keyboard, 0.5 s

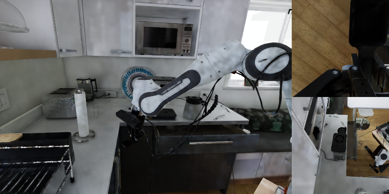R -51 455 662, -14 99 1, -72 -11 68, 19. Camera 716, 1 30 95, 100 -3 0

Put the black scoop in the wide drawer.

> d41 w41 i1 e1 j1 x19
